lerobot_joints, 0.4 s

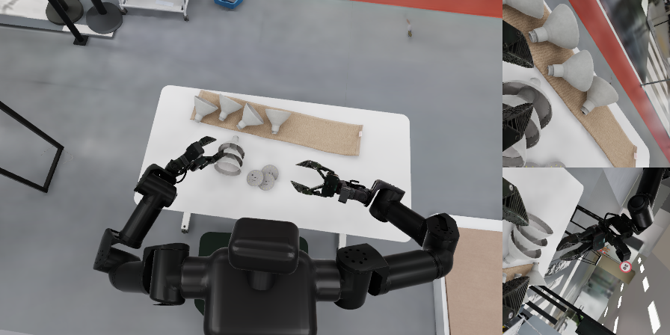R joints -49 -74 91 -97 -24 -51 8, 370 -131 220, 32 94 -9, 83 -24 50, 63. L joints -3 45 -12 -120 18 35 -29, 501 161 152, 62 -59 -52, -76 -61 -21, 46. Camera 13 33 1354, 31 -1 -95, 2 -100 1
{"right_j1.pos": -48.8, "right_j2.pos": -74.4, "right_j3.pos": 90.6, "right_j4.pos": -96.7, "right_j5.pos": -24.1, "right_j6.pos": -51.4, "right_j7.pos": 8.4, "right_grip.pos": 66, "left_j1.pos": -3.2, "left_j2.pos": 45.3, "left_j3.pos": -12.5, "left_j4.pos": -120.2, "left_j5.pos": 18.1, "left_j6.pos": 35.4, "left_j7.pos": -28.7, "left_grip.pos": 48}

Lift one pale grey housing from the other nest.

{"right_j1.pos": -48.8, "right_j2.pos": -74.4, "right_j3.pos": 90.6, "right_j4.pos": -96.7, "right_j5.pos": -24.1, "right_j6.pos": -51.4, "right_j7.pos": 8.4, "right_grip.pos": 68, "left_j1.pos": 28.8, "left_j2.pos": 44.8, "left_j3.pos": -0.2, "left_j4.pos": -123.6, "left_j5.pos": 10.6, "left_j6.pos": 9.1, "left_j7.pos": -17.0, "left_grip.pos": 43}
